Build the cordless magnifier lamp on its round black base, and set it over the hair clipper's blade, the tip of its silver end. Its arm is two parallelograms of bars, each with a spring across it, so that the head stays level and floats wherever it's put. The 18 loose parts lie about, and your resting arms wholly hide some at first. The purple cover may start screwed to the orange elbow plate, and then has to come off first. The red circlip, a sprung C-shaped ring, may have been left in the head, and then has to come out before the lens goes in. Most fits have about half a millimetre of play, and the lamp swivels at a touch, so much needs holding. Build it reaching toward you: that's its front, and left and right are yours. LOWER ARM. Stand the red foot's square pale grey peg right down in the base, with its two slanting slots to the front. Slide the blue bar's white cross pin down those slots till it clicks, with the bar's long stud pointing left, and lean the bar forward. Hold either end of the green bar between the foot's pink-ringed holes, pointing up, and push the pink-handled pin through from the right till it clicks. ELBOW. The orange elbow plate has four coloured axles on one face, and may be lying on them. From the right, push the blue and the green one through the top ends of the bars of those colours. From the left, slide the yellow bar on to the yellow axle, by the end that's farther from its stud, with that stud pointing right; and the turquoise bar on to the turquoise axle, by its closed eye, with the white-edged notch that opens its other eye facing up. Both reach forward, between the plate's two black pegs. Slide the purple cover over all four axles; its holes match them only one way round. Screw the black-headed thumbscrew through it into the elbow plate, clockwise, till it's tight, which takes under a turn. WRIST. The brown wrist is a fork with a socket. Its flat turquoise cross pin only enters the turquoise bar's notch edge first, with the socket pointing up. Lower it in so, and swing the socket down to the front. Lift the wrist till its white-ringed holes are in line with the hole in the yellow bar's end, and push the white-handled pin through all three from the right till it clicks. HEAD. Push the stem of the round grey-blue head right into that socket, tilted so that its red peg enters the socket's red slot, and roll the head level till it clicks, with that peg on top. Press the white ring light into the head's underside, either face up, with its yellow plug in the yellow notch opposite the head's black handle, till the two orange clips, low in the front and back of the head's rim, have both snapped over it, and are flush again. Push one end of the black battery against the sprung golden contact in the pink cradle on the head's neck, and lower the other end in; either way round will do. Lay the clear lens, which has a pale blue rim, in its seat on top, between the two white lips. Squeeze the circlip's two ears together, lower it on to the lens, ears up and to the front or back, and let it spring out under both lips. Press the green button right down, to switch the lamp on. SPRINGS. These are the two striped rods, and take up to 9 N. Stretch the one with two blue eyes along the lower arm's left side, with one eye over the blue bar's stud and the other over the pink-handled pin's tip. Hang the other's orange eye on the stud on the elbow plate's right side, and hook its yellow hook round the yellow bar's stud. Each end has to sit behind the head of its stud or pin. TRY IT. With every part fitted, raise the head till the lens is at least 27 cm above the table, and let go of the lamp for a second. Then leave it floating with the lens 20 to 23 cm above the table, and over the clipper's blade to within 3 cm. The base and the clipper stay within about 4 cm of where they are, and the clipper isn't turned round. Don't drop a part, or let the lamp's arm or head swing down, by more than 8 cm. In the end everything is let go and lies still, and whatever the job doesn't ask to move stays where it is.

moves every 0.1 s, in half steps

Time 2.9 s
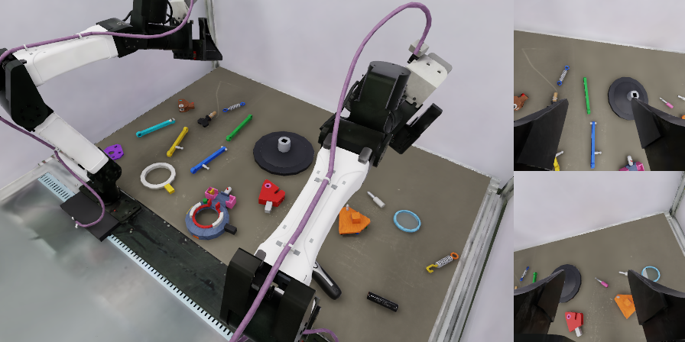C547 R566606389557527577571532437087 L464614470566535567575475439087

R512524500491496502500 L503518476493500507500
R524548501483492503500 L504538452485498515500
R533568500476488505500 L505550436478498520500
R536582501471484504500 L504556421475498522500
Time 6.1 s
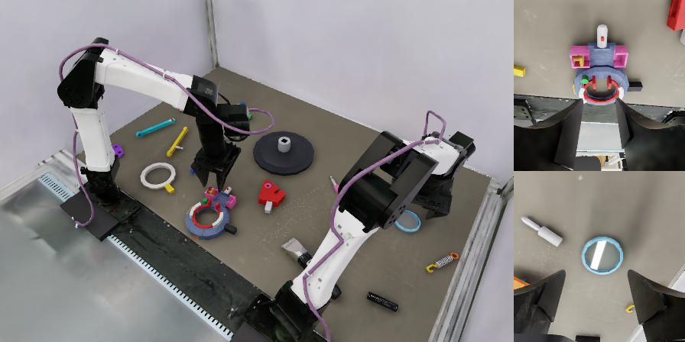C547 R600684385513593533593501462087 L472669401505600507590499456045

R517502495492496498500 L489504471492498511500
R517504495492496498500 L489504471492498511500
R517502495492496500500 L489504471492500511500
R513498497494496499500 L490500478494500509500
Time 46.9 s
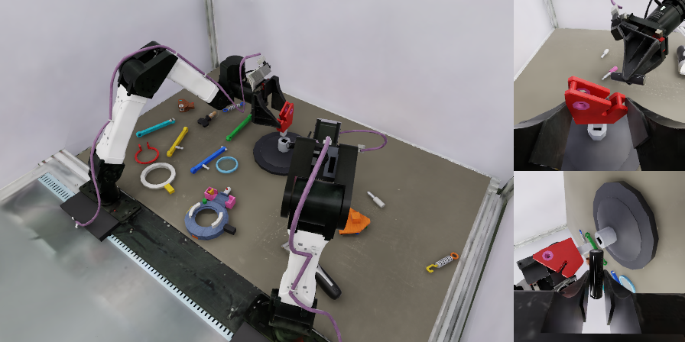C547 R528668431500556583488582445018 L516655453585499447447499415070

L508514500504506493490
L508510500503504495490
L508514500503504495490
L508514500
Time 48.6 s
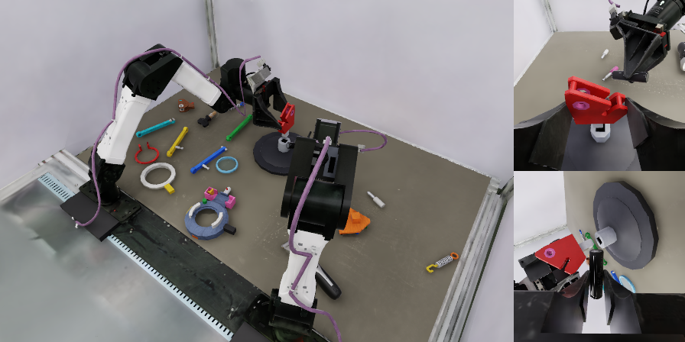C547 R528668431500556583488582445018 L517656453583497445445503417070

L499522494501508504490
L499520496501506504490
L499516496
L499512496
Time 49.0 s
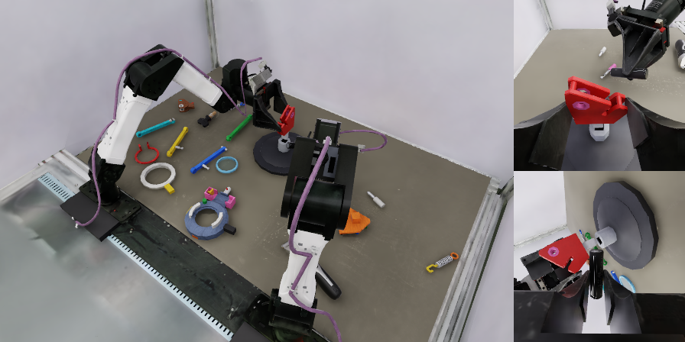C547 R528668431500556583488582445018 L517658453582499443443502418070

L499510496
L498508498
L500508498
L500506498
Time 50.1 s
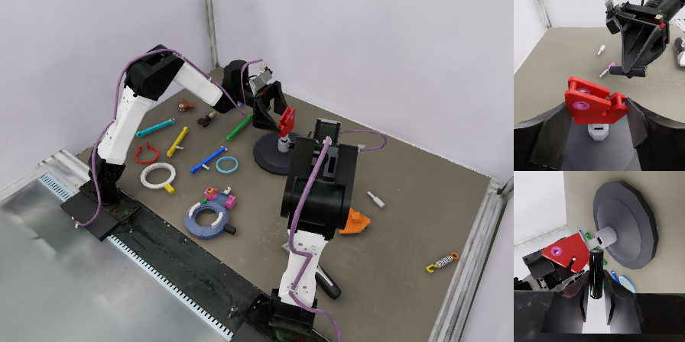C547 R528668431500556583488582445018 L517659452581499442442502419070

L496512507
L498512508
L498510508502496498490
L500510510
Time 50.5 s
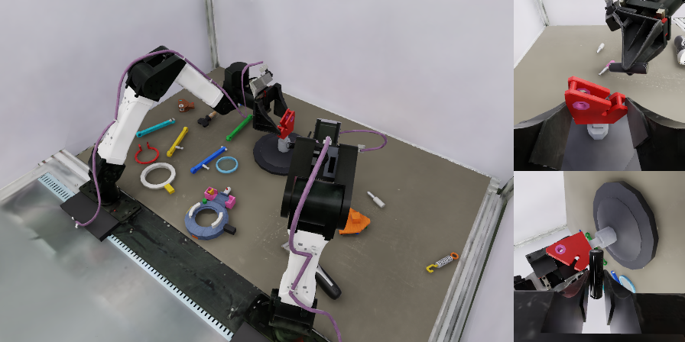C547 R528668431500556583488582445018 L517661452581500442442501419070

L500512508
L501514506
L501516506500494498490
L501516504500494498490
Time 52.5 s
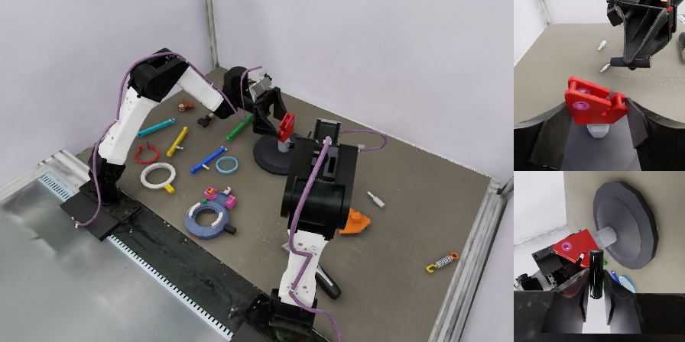C547 R528668431500556583488582445018 L517664452582499443443502418070

L497516504
L497514504498502500490
L495516503
L495518503498502502490
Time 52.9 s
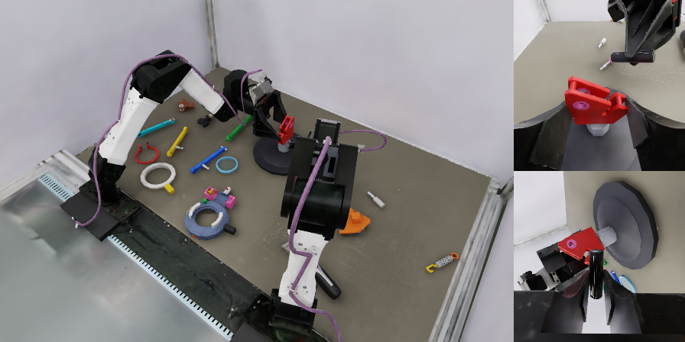C547 R528668431500556583488582445018 L517667452582499443443502418070

L495518503497500504490
L495516503495500505490
L494522501494500507490
L494522501494500507490
L494522501494500507490
L494522501494500507490
L494522501494500507490
L494522501494500507490
L494522501494500507490
L494522501494500507490
L494522501494500507490
L496522499494500507490
L496522497494500507490
L496520497494500507490
L496520497494500507490
L496520497494500507490
L496520497494500507490
L496520497494500507490
L496520497494500507490
L498510498497500504490
L500500500500500500490
hold
hold
hold
hold
L500500500500502500490
L498500498500504500490
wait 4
L500500498500502500518
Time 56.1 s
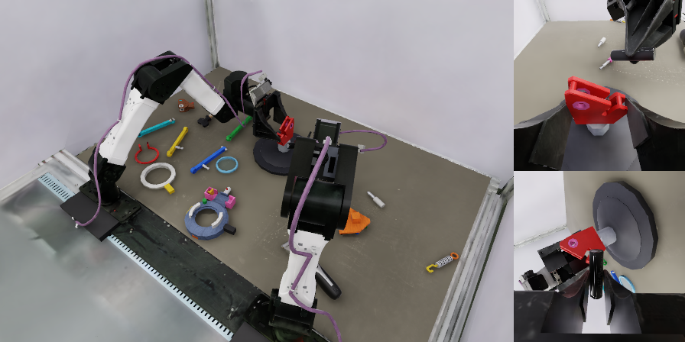C547 R528668431500556583488582444018 L517668452582499443443502418070

L500500500500502500518
L500498500500502500517
L502482502
L504456503508502489500
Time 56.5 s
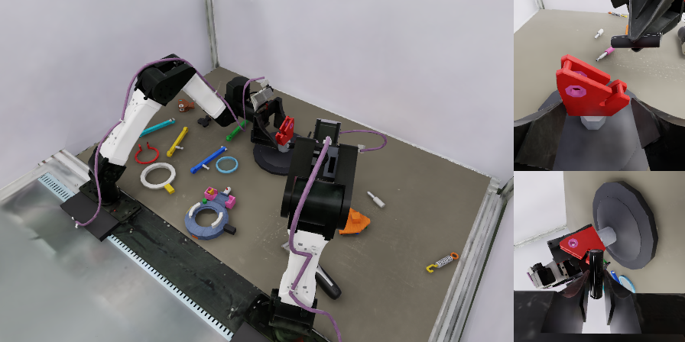C547 R528668431500556583488582444018 L517674452582501442443494418087

L505452503511502488500
L505452503511502488500
L505454503511502488500
L505456503509500487500
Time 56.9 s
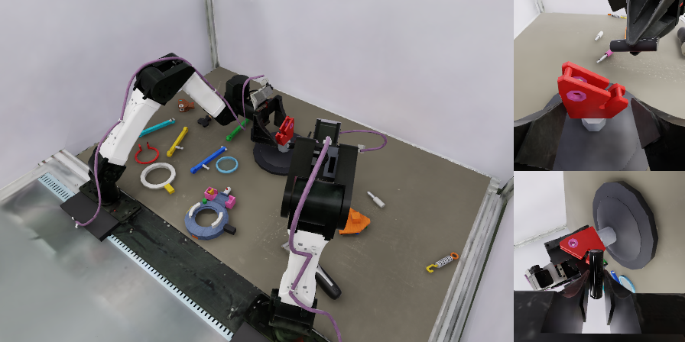C547 R528668431500556583488582444018 L517671452581500442442498419087

L504468503506500491500
L502486502503500495500
hold
L500506500
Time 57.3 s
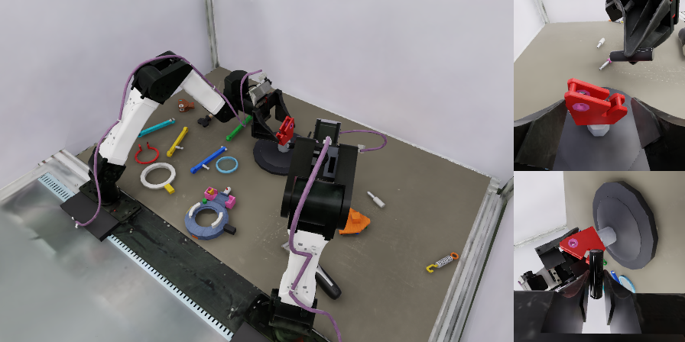C547 R528668431500556583488582444018 L517667452581499442442503419087

L500508500
L500508500
L500508500
L500508500
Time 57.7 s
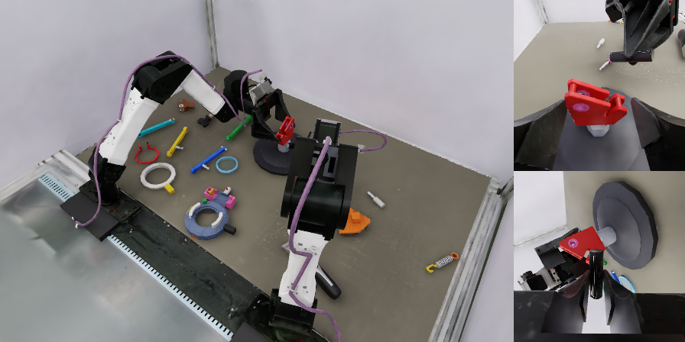C547 R528668431500556583488582444018 L517667452581499442442503419087

L500508500
L500508500
L500508500
L500508500
L488504510
L476500518
L462500525
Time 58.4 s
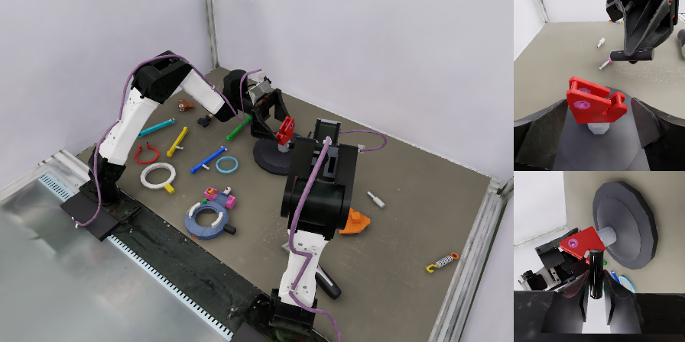C547 R528668431500556583488582444018 L516667454581499442442502419087

L451500531500498502500
L441502519498490512460
L436502505496482522460
L438498492498474530460
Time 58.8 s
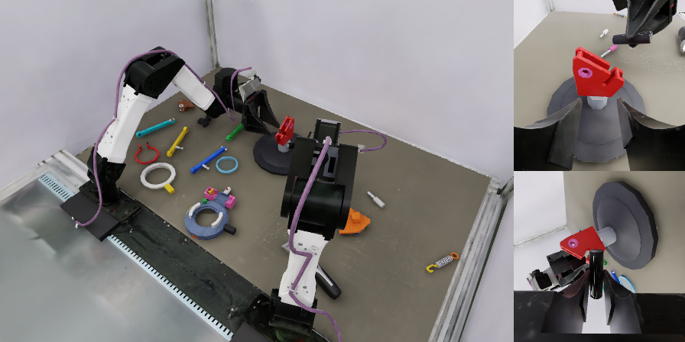C547 R528668431500556583488582444018 L508668459585502447447496415047

L447496491500468533487
L450514484498466538491
L449536481495464544500
L447546481492462547500
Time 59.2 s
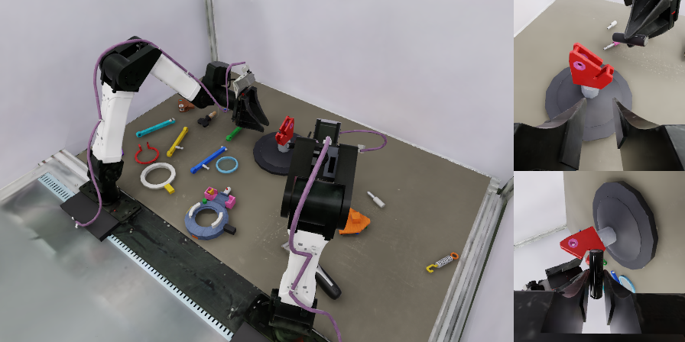C547 R528668431500556583488582444018 L501665457591515461462489408036

L447544481492462547500
L447538481495462546500
L445536479497462546500
L443536478495462546500
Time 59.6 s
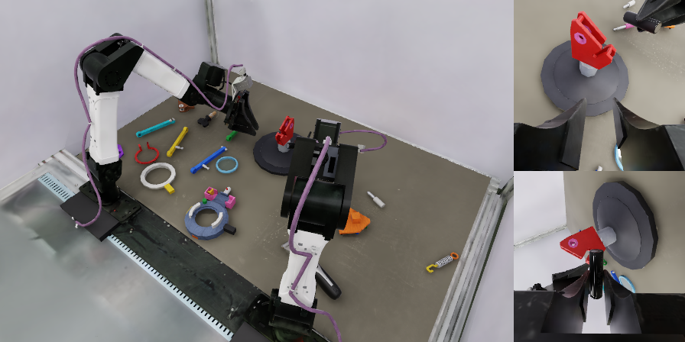C547 R528668431500556583488582444018 L494667455592533479485482403036

L441538478494462548500
L439538479492462547500
L437540479490460549500
L433540476490460549500
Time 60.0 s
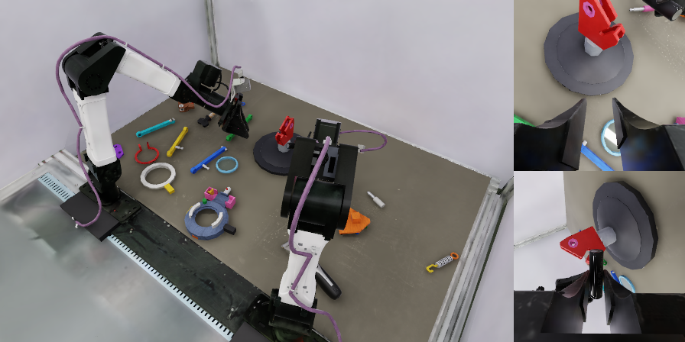C547 R528668431500556583488582444018 L489668453588548493503479402036

L431540476488460549500
L429540475490460549500
L427540477490460549500
L425542477490458549500
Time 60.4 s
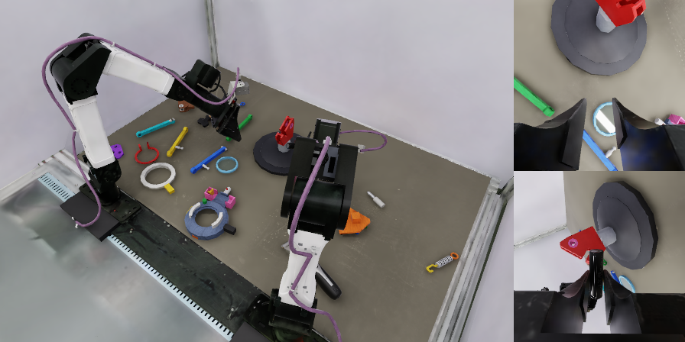C547 R528668431500556583488582444018 L483669451577563506525479406036

L424542474490458549500
L423540476490458549500
L423538478492458549500
L422534480492458547500
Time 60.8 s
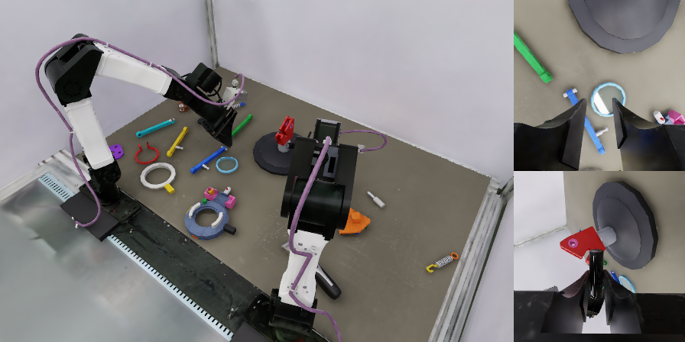C547 R528668431500556583488582444018 L476673449560578516546482413036

L426524483494458548500
L445512489497470534500
L453504492500472531500
L455504491500474529500
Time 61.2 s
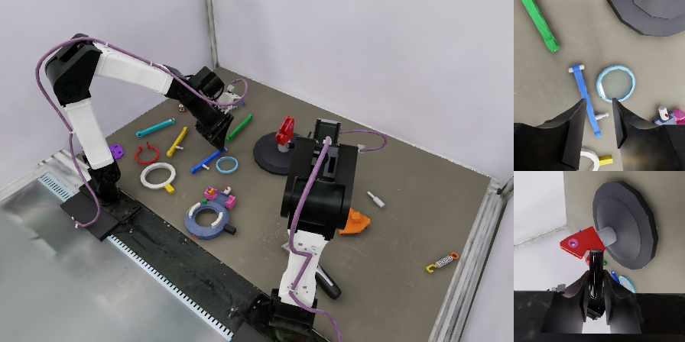C547 R528668431500556583488582444018 L470676447544587521561488422036

L455506489500476529500
L466504489500482522500
L467506491500484520500
L467506491500486520500
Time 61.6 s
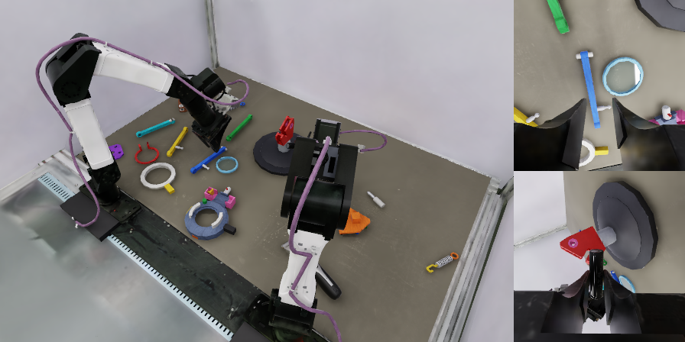C547 R528668431500556583488582444018 L466676447535591524569493428036

L467506489500486520500
L467508489500486522500
L467510489500486522500
L471510490500488520500
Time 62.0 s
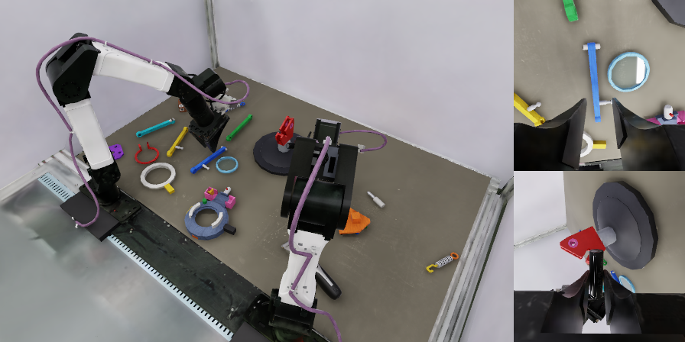C547 R528668431500556583488582444018 L464676446528592526574496433036

L477512491498492518500
L481514492499496516500
L483512492500498512500
L485512493500500510500
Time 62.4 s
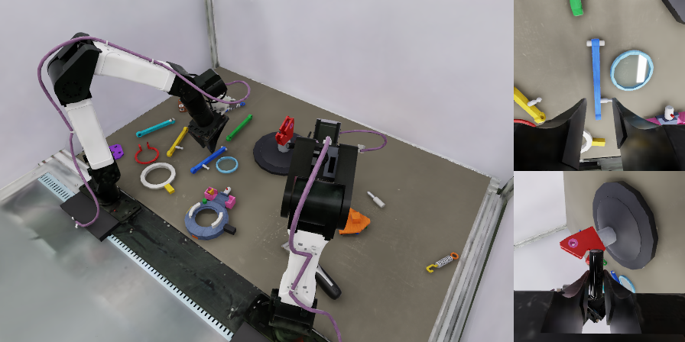C547 R528668431500556583488582444018 L463676446525593526576498435036

L485510493500502510500
L487510493500502510500
L489510494500502508500
L493508496
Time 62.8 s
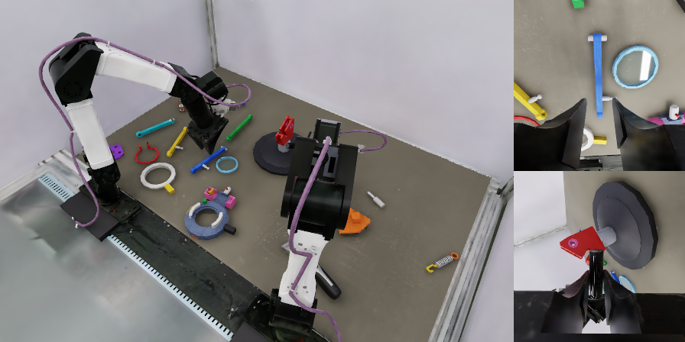C547 R528668431500556583488582444018 L462677445521594526575501434036

L496502499
hold
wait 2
L502518502498500500500
L501532504
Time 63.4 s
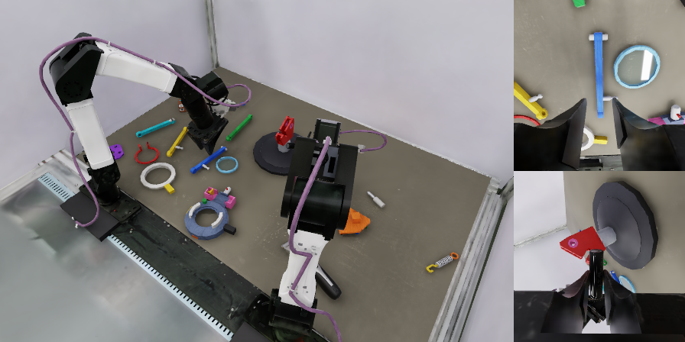C547 R528668431500556583488582444018 L462678445521594526575502434036

L503544507
L503546507
L506530509
L510522510500500492500
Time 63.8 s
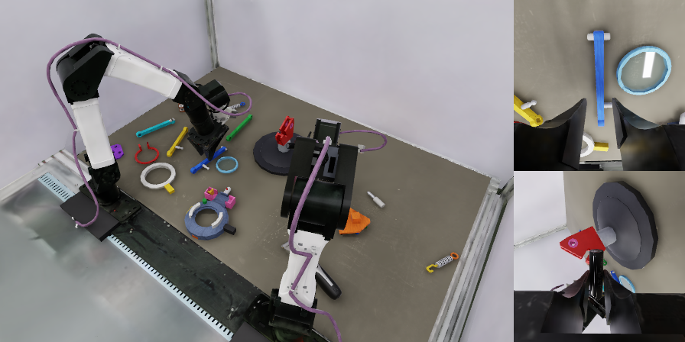C547 R528668431500556583488582444018 L462683445519595525575503434036

L510518510500500492500
L507524507499500494500
L505522505
L505524505
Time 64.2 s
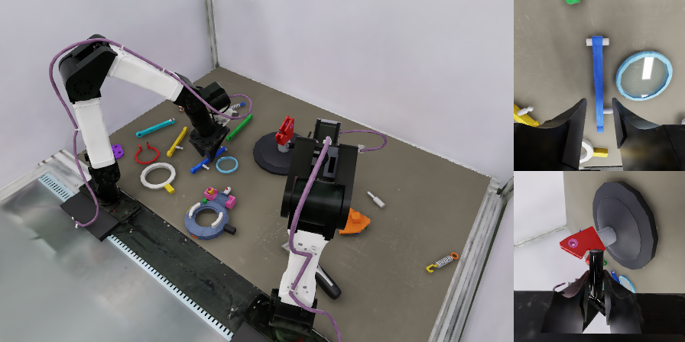C547 R528668431500556583488582444018 L462685445519595525575502434036

L507522506
L505522505
L503516505
L503510505
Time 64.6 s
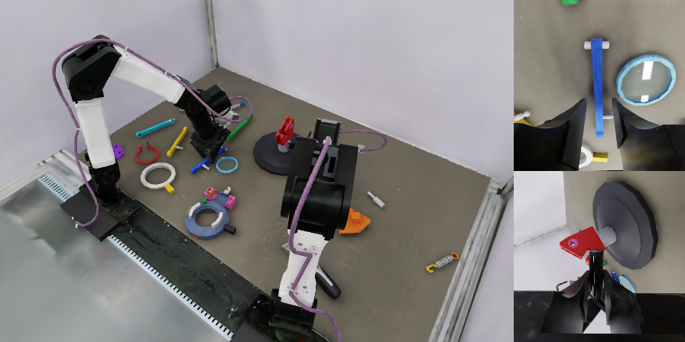C547 R528668431500556583488582444018 L463687445519595526575502434036

L503506505
L504506503
L502508502
L502506502
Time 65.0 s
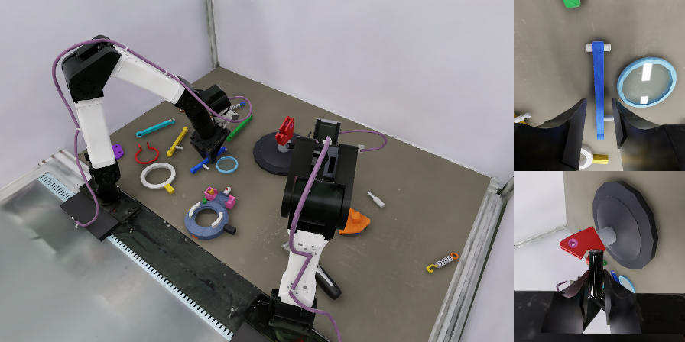C547 R528668431500556583488582444018 L463688446520594526576502435036

L502504500
hold
hold
hold
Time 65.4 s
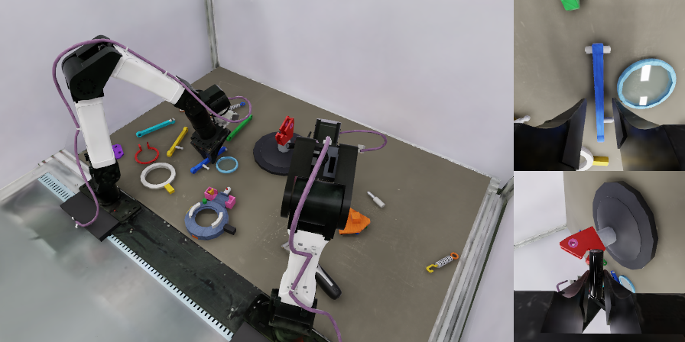C547 R528668431500556583488582444018 L463688446521594525575501434036

hold
hold
hold
L498500500500500500465
L498500500500500500465
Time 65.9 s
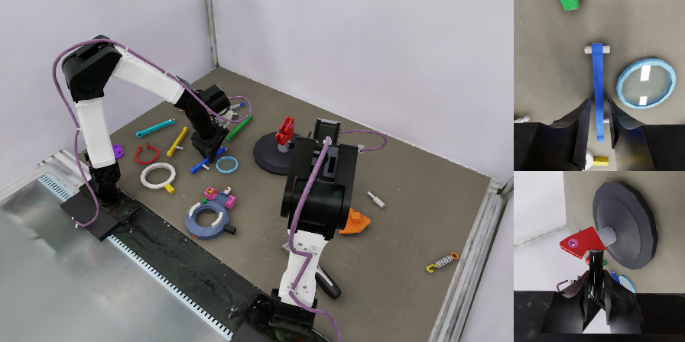C547 R528668431500556583488582444018 L463688446522594525575500434017

L498500500500500500477
L498500500500500500492
L498500500500500500492
L498500500500500500492
L499468504501492494492
L498436510500486490492
L496426518502474480492
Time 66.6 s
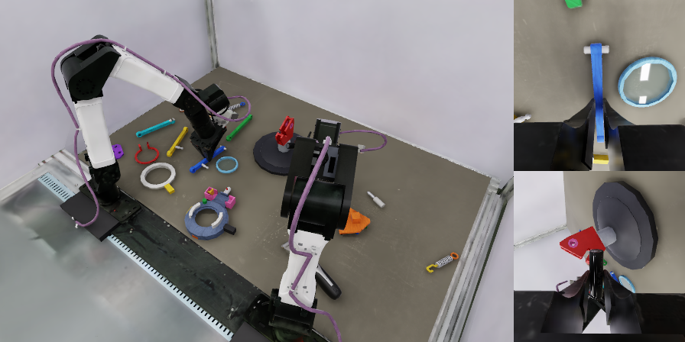C547 R528668431500556583488582444018 L462687446522594525576500436010

L499422524504466472492
L504432529505458466492
L503450527501456465491
L501466525499454465491
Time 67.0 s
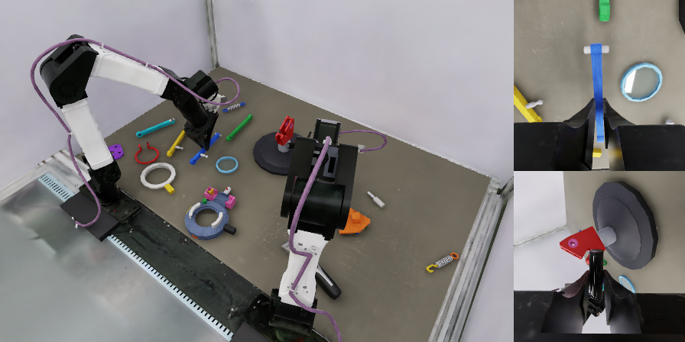C547 R528668431500556583488582444018 L459679451528591531587489452010

L504468529502454462492
L512464533504454458491
L515460536507454456491
L516460540509454457492
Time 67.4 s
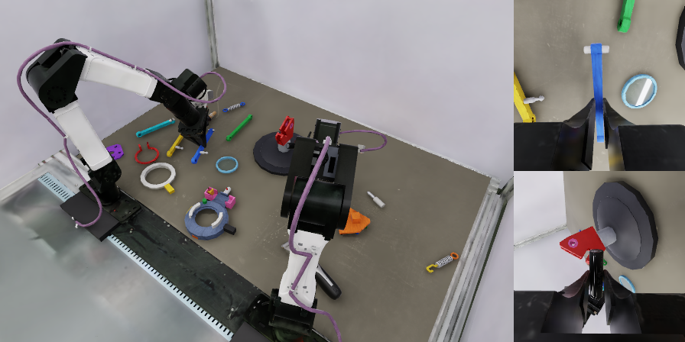C547 R528668431500556583488582444018 L456678453533587537592479468010

L516462544509452457492
L516466544509452457491
L515466546509452457492
L515466546509452455492
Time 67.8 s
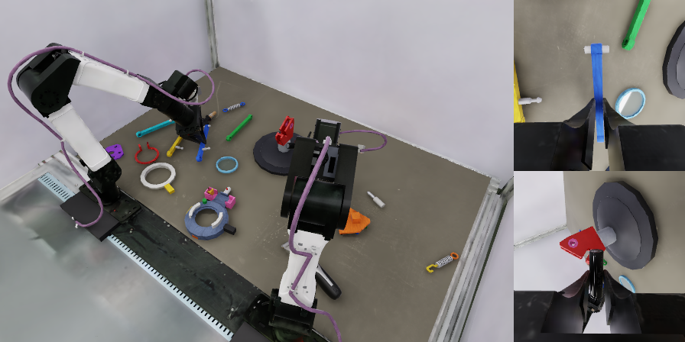C547 R528668431500556583488582444018 L455678456537581545593465487010

L515464548511452455491
L512466551511450455491
L512466553513450456491
L509468557513448456491
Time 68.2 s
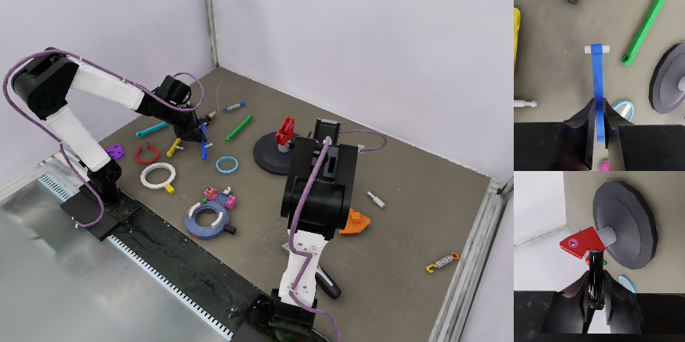C547 R528668431500556583488582444018 L454679459539576552588452505010

L509468557515448456491
L508468559515448454491
L508470561515448454491
L508474559515448454491
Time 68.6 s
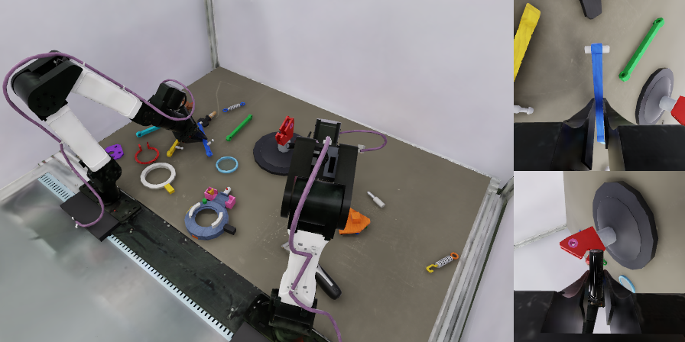C547 R528668431500556583488582444018 L452681462538569562577439521010

L508480559515448456491
L508492553514454462491
L507496548513460466491
L509494545514468470491
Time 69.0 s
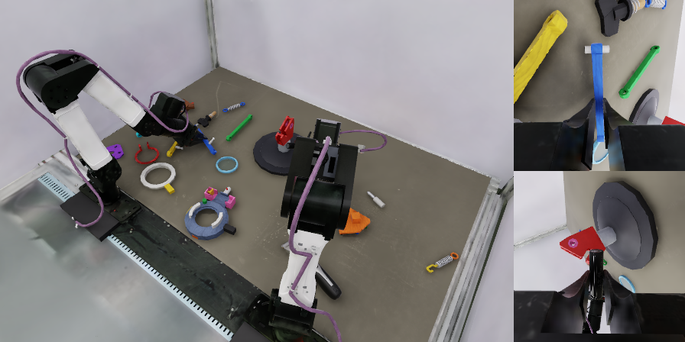C547 R528668431500556583488582444018 L451686465533565569564431533010

L510488539515474475491
L513482537515478477491
L512480531514484480491
L511486527513488486492
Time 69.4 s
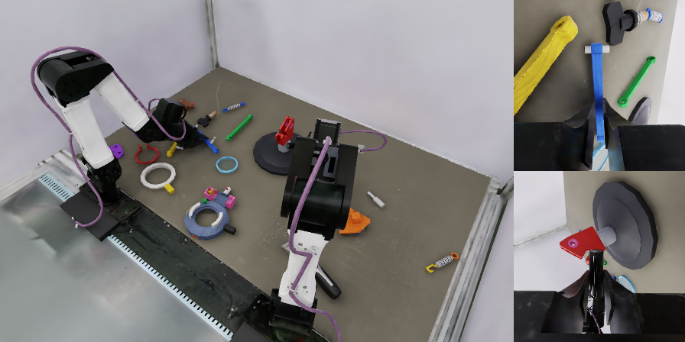C547 R528668431500556583488582444018 L451688468533561572557426536010

L508486520510490490492
L507490518510492492492
L503496515507492495492
L503496515507492495492
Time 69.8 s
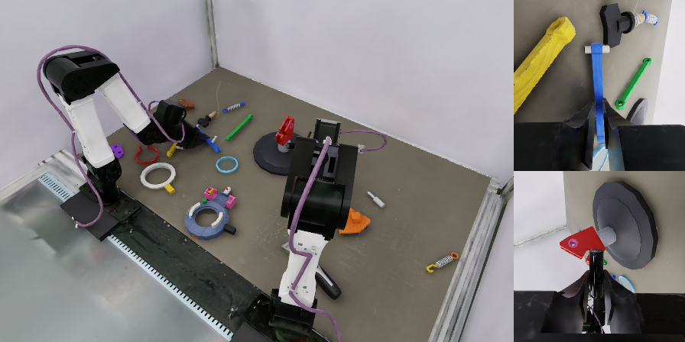C547 R528668431500556583488582444018 L452688469534558574554424535010

L502496513507492497492
L500496510504492499492
L498496510504494499492
L498496510504494501492
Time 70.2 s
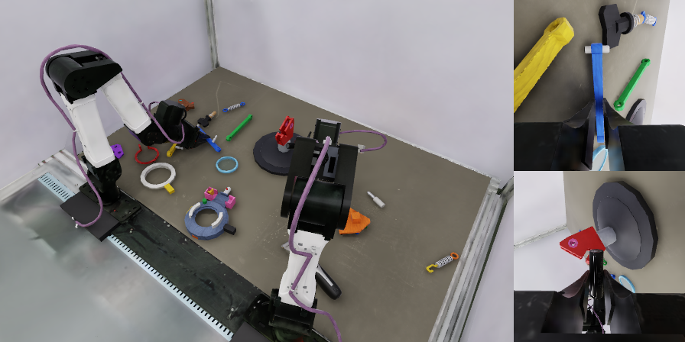C547 R528668431500556583488582444018 L452688469534557574553423535010

L498496508504494501492
L496496507504494501492
L498496508504494501492
L499496506
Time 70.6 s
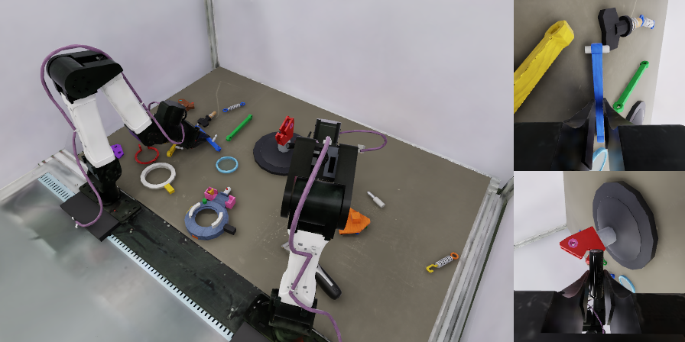C547 R528668431500556583488582444018 L452688469533557576553423535010

L499496504
hold
hold
hold
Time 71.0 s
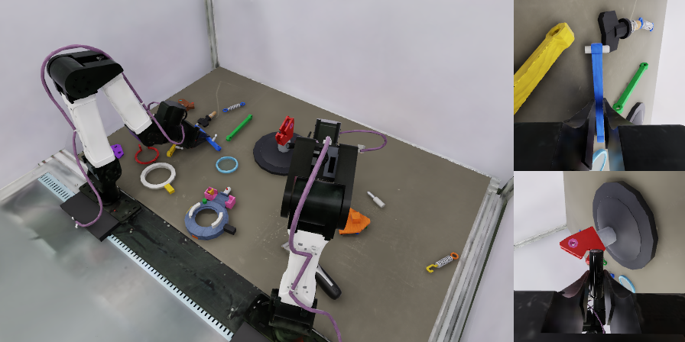C547 R528668431500556583488582444018 L452688470532556576553423535010

hold
L504496501500500500514
L506492501500500500509
L508490502500500500515
L510490500498502500506
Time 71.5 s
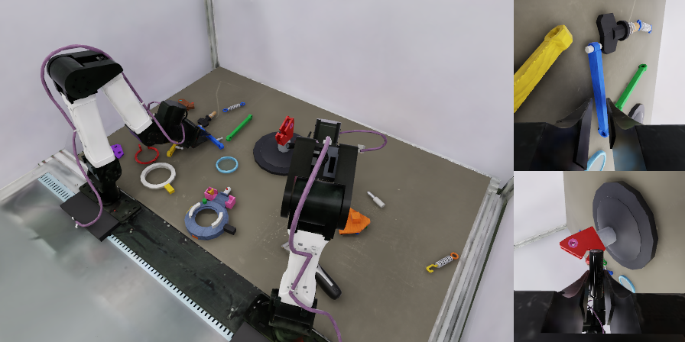C547 R528668431500556583488582444018 L452687470531556577552422535022

L507488495498502500505
L502488488
L500482482
L497478475
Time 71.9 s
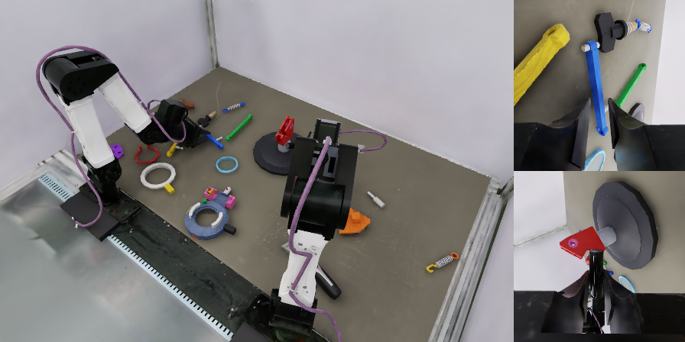C547 R528668431500556583488582444018 L452686469530556577553423535025

L492474470
L488476461
L486466469496506507500
L488452479496512518500
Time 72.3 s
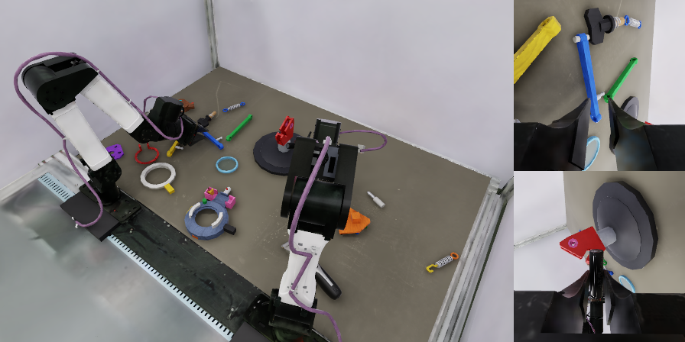C547 R528668431500556583488582444018 L451680466531555578553422533025

L492458490498518530500
L499468496500526541500
L498490491498532549512
L495506485497536555512
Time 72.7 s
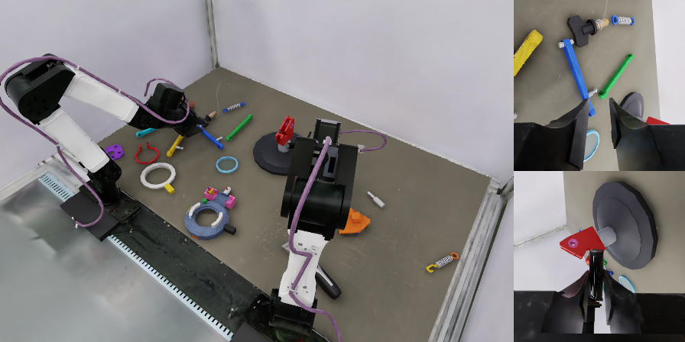C547 R528668431500556583488582444018 L452673467529558576567431527032

L495504485497538553509
L500498488500540551500
L502498490500540549500
L502502488498542549500
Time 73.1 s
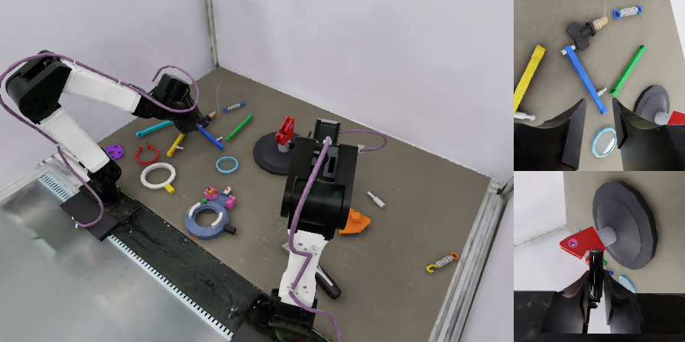C547 R528668431500556583488582444018 L452671467526563573584448515036

L503504486498544549500
L503504486498544549500
L505502487499546547500
L507500487497546546500
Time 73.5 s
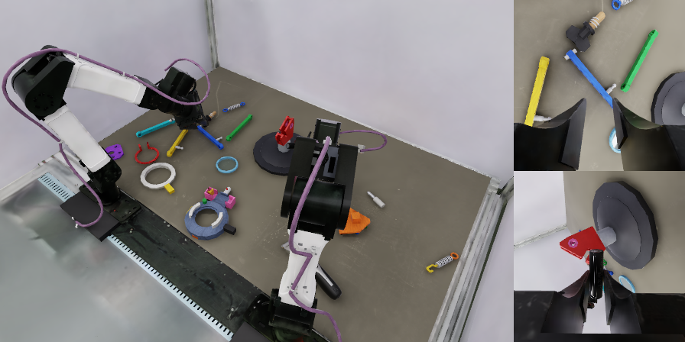C547 R528668431500556583488582444018 L453671467523568569595468499036

L504500489497546546500
L507500487497546544500
L505500487495546544500
L503502486495546544500
